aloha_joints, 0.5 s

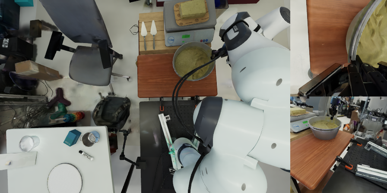R joints 12 36 -37 -102 38 122 -50, 610 -182 125, 0 21 -98, -11 97 20, 5. Camera 298 204 844, 8 8 -99, 0 -100 -8
[0.216, 0.628, -0.653, -1.774, 0.667, 2.127, -0.867, 0.06]

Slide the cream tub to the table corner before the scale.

[0.086, 0.751, -0.655, -1.585, 0.656, 2.018, -0.923, 0.00]
